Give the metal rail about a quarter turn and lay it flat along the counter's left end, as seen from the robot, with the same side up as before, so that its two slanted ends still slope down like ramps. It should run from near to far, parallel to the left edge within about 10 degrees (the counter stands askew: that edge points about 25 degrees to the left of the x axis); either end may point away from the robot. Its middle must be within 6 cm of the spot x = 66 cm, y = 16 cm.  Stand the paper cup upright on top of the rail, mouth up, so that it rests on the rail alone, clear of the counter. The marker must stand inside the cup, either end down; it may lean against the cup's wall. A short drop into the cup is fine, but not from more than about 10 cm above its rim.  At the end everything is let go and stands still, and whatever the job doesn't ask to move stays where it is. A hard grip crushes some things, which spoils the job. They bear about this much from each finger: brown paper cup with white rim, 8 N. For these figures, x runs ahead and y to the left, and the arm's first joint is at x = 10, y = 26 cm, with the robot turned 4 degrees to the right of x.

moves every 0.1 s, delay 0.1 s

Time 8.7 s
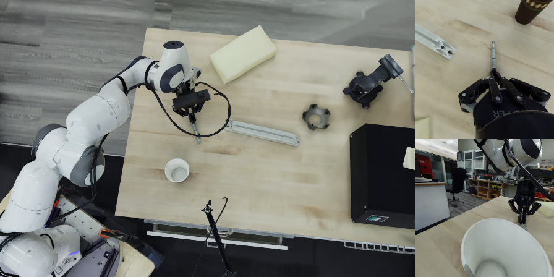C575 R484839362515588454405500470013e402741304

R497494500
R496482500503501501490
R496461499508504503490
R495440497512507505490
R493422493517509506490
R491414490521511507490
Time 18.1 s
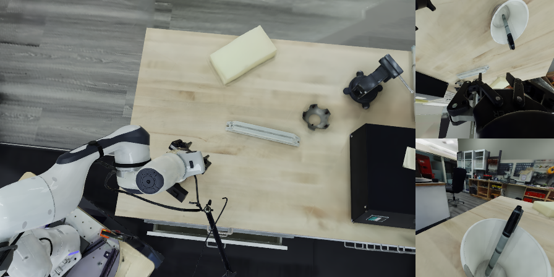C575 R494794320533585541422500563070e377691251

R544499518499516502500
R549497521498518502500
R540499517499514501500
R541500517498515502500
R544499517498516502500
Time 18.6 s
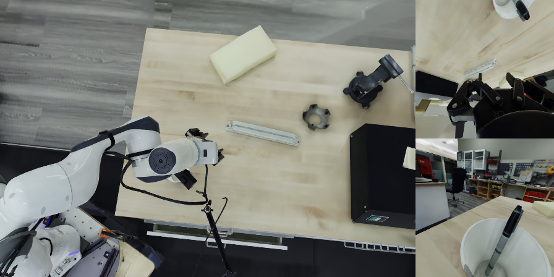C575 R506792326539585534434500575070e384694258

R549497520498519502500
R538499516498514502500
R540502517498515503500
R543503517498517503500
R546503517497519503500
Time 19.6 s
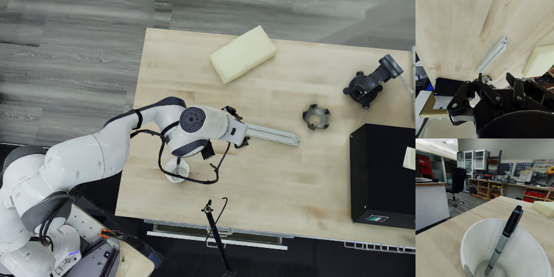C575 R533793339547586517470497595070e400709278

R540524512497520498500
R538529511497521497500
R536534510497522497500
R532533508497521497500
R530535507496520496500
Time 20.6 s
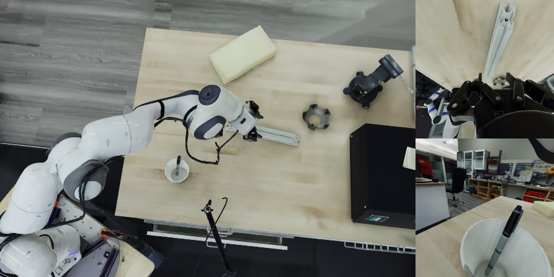C575 R550815346555584496510498599070e411738296

R513512497497510497500
R512510496497509498500
R511510496497508498500
R510509496497508498500
R510510495497508498500
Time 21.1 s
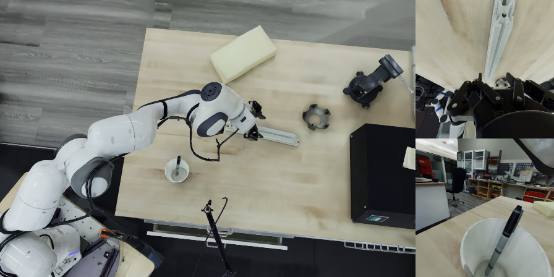C575 R552820347556583492517498599070e413745298

R510510495497508498500
R509507494497507498500
R509504493497506498500
R508502492498505499500
R507500492498505499500
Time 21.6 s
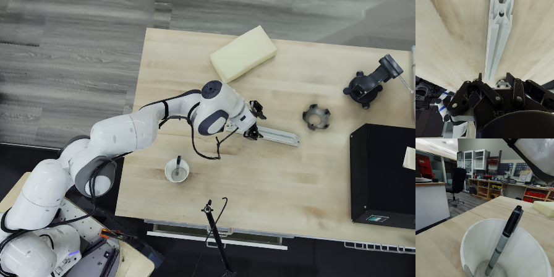C575 R553823348557582489520499598070e414749298

R507500492498504499500
R506500492498504499500
R506500494498503499500
R504501496
R502500499
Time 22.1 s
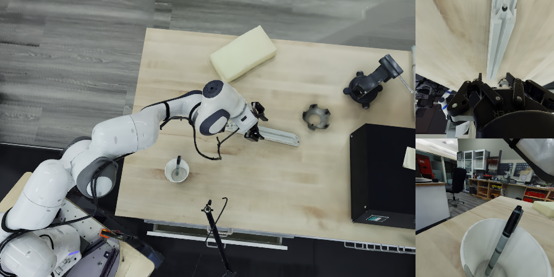C575 R554823346557581486523500597070e415750298

hold
hold
hold
hold
hold
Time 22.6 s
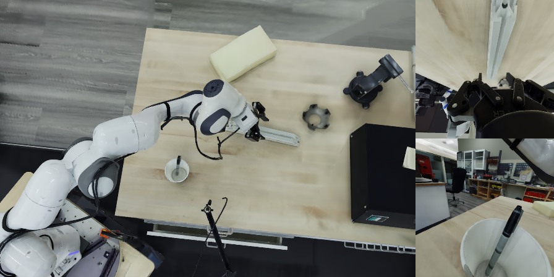C575 R555823346557581486524500597070e415752298

hold
R501508501
R502515503
R504526503
R507535504
R508535504
R508532504
R507524505
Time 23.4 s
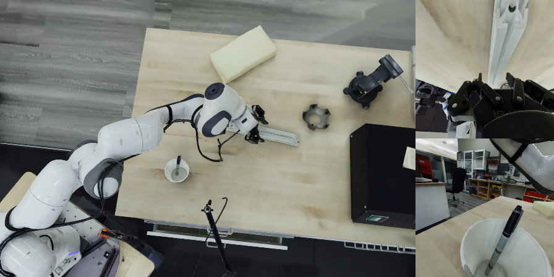C575 R556832346557581484525502597070e417757298

R506516506503498500500
R505509507503498500500
R504505506503499500500
R503503506503499500460
R502502506503499501460
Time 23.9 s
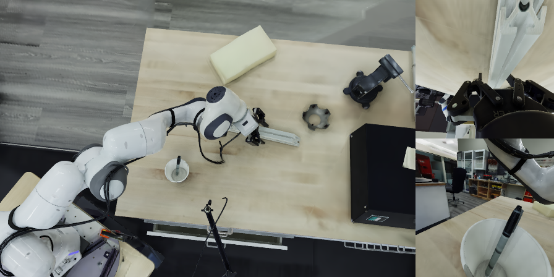C575 R557837345557581484524503597069e419763296

R501502506503499501460
R501502505503499501460
R500502504502499501460
R500503502502499501462
R500503502501499501462
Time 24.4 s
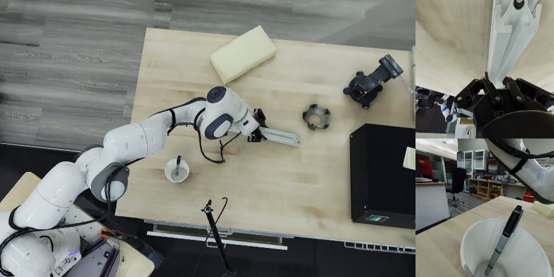C575 R557837346557581485524501597039e420763296

R500503502501499501462
R499503502
R499503502
R499503502
R499503502
R498491502500498500490
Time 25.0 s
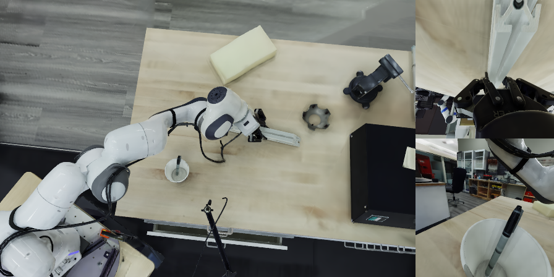C575 R558837347557581486524500597039e420763295

R498479501500496500490
R493457502500490500490
R488435501500484500490
R481416499500480500490
R478427496500485501490
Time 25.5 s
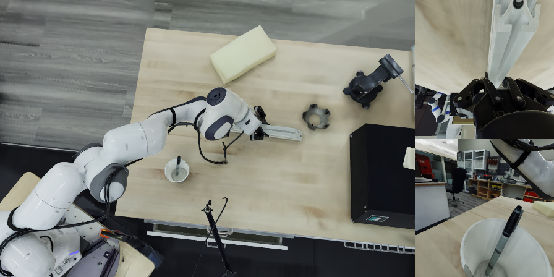C575 R559831349559580492512500599039e419758295

R470427495500483502490
R460432496500480502490
R453431497500476501490
R442434497500474501490
R448451495500481502490
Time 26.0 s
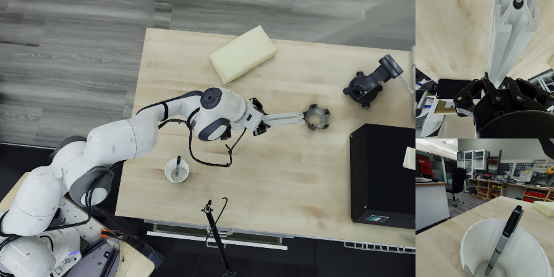C575 R554807351559580507487500599039e413736292

R441456495500480502490
R438466496500481501490
R435471496500481500490
R433474496500481500490
R445479494500486500490
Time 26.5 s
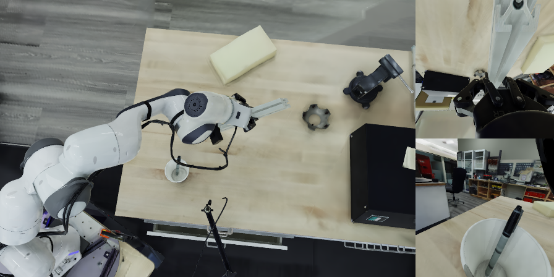C575 R539796353555581521464500593039e405717284

R444482493500487500490
R442485493501487500490
R437487495501486500490
R446488494501489500490
R444488494501489499490
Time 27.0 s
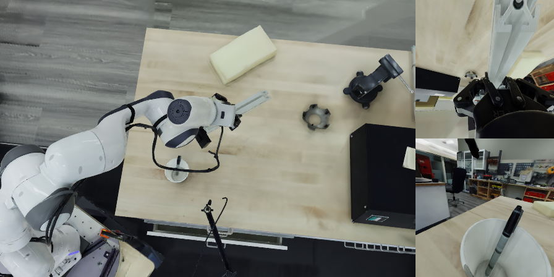C575 R524793355550582529449500586039e398708277

R442488494501488499490
R437490495501487499490
R447490493501490499490
R445489493501489499490
R443489493501488499490
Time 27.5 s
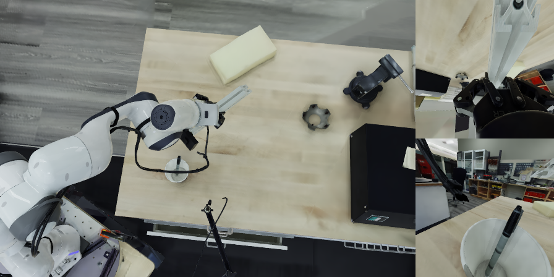C575 R509793357545582536437500578039e392701271

R438489493501487499490
R448489492501490499490
R446489491500490498490
R445490491500489498490
R440491492500487498490
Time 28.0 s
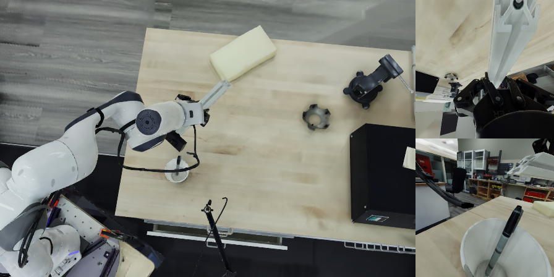C575 R494792359538582542427499568039e386697266

R449491491501490498490
R449491490501490498490
R447491489500490497490
R442491489500488497490
R451491488500491497490
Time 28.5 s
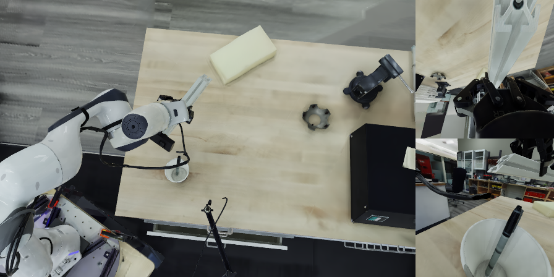C575 R478792361532582548418498557039e380694262

R450493488500490498490
R447496489500489498490
R442500490500487498490
R451499489500490499490
R454507488500489499490
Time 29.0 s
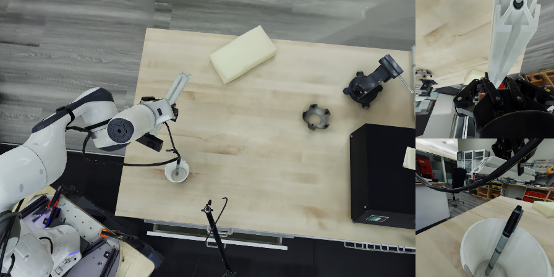C575 R464793363525581553411499545039e374691258

R457516488500488499490
R455524488499487499490
R464519488499490499490
R473525488499491499490
R480531489499492499490
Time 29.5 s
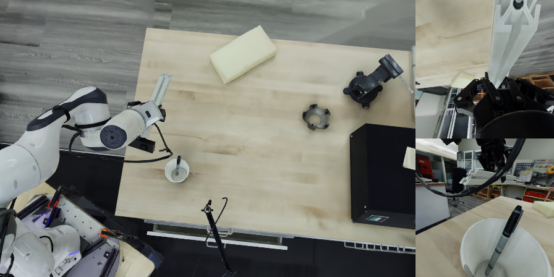C575 R451800363517581556405499532039e372691259

R483540489499491499490
R488533489499493499490
R492533491499494499490
R496530494499495499490
R497528495500495499490
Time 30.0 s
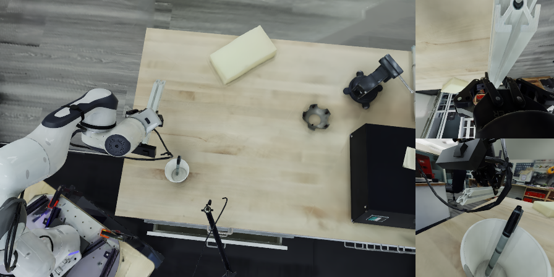C575 R446814362512581557403499523039e375693264

R498525495500495499490
R498520494500496499490
R499515493500497499490
R500511492
R499508491
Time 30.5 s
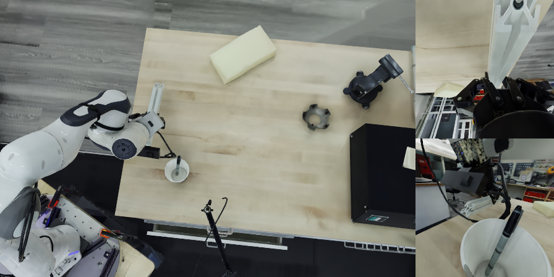C575 R446824362509581558402499517039e380696270

R499506491499499499490
R498505491
R498505491499498499490
R497506490
R498504490
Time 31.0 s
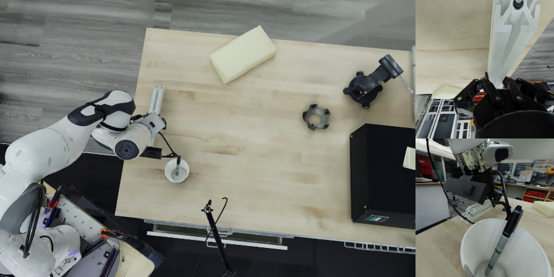C575 R446828363508581558401499515039e383698272

R498501490
R498498490
R497496490
R497495489
R497495489
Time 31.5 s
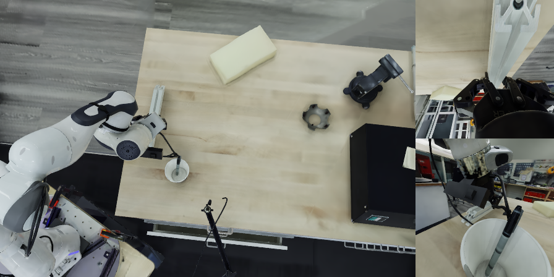C575 R446830363508581558401499515039e384699273

R497495490
R496495491
R495495494
R495497497
R496498500
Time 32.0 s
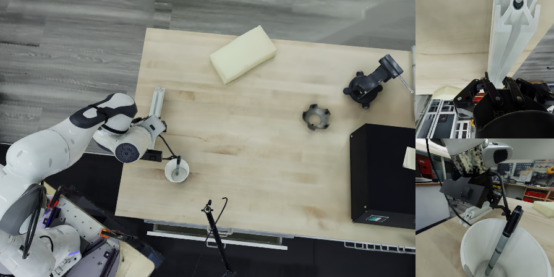C575 R446829360509581558401500515039e383698272

R498500501
hold
R501502501
R502502501
R502502501
R501502501
R501502502
R501502502
R501502502
R501502502
R501508502
R501513502
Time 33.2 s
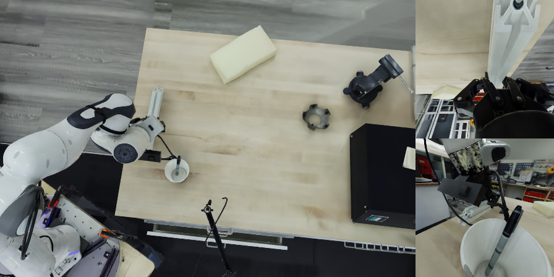C575 R445828360508581558401500515039e382697271

R502516503
R503516503
R503514504
R504512504
R504510504
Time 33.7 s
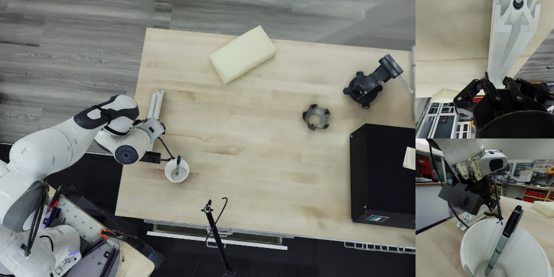C575 R445833360508582557401499516039e384699274

R504510503
R503509503
R503506503
R503504502
R503501502501499499522
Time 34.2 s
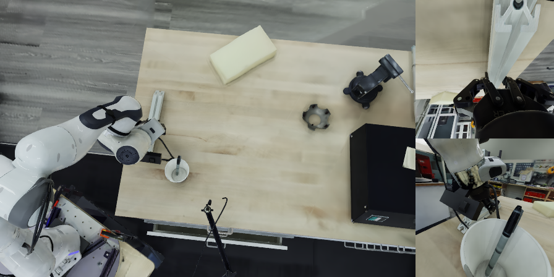C575 R445837360508582557401499516039e385700276

R503501502501499499522
R503501501500499499522
R503502500500499499515
R501504497499499499506
R500505496
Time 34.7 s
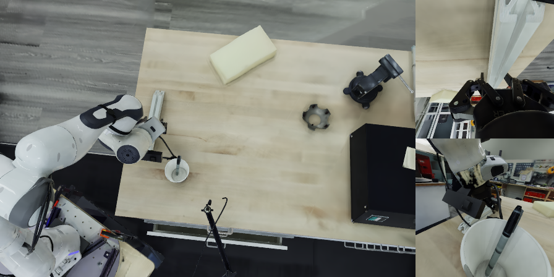C575 R446835361509581559401499515061e385701276

R500505496
R499505496
R499505497
R499503498
R499502499
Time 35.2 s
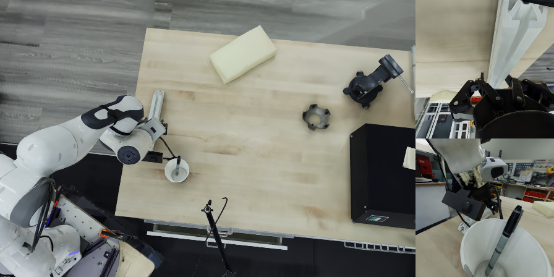C575 R446837361508581558401500515061e386701276

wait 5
R499488497501501500500
R499476494501502500500
R499457485502504500528
R499440477503506500528
R501432463504508500525
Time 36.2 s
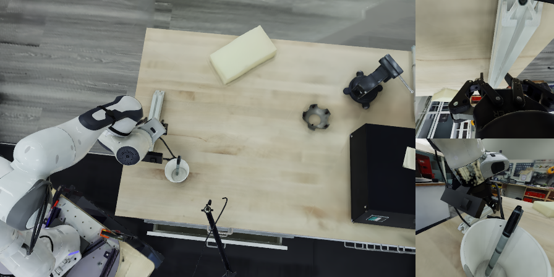C575 R447832360510580559401500516068e384699273

R503430452505509500516
R505435442506510500506
R506441437506510500500
R503452441506509501500
R501461447506507502500
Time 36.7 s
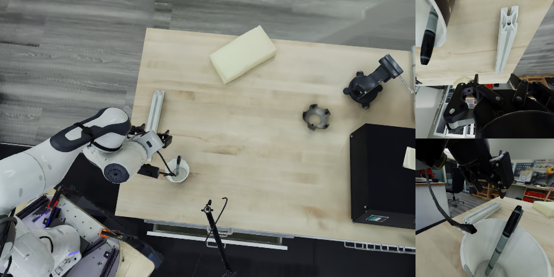C575 R453810343521576561404503528088e371690255

R499468453506506502500
R496479468504504502500
R497487468504504502500
R499493465505505502500
R503496458505506502500
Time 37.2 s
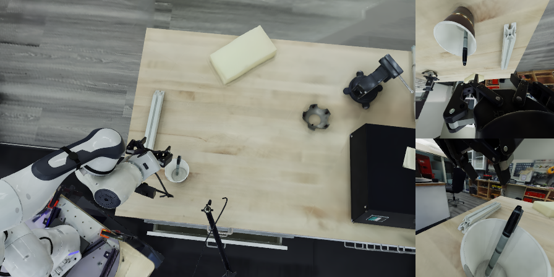C575 R456801328527573563407503537088e361688242

R501496468505504502500
R501500468506503501500
R502504467506503500500
R504509461506504499500
R503507471505503499500
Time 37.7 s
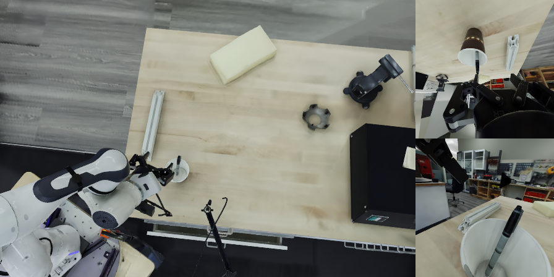C575 R459803313532571563410501544088e358688237

R503507472505503499500
R502507475505503499500
R503507475505503499500
R503507476505502499500
R502505482505502499500
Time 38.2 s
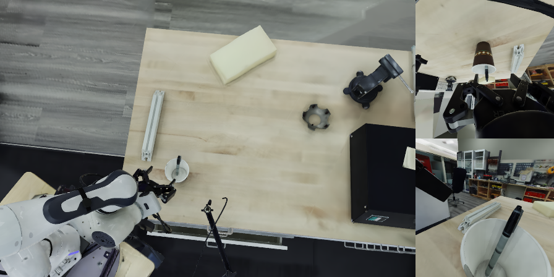C575 R462807302537568563413501549088e358688235

R501504486504501500500
R501503489504501500500
R501503491503501500500
R501503492503500500500
R500503492
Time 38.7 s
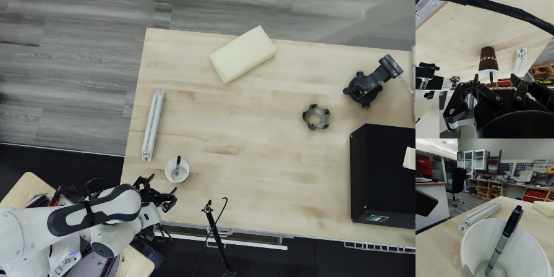C575 R463809296539566564414501552088e359689234

R501504492503500500500
R501504492
R500504495
R499503498
R499502500
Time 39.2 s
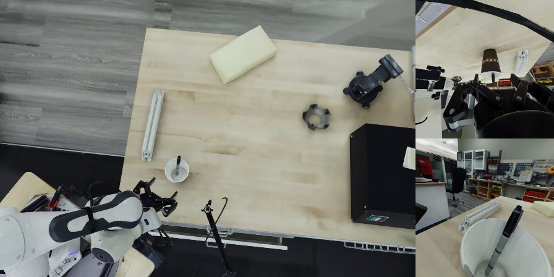C575 R464810293540566564415502552088e359689234

R499502501
R499501501
R499501501
hold
hold
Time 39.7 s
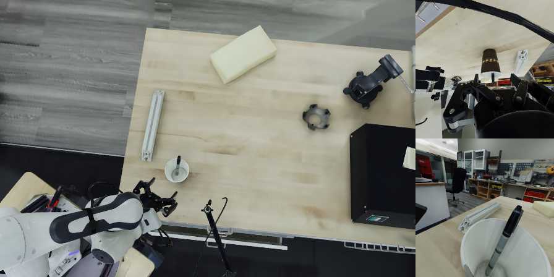C575 R463810293540565565415501552088e359689234

hold
hold
hold
hold
R504507507
R508513513
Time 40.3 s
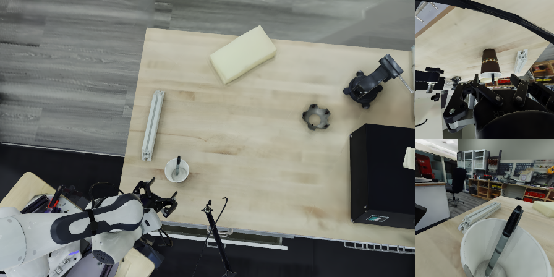C575 R463810293540564565414500552088e360689234

R513520520
R518524525
R516521522
R516521522
R515519521
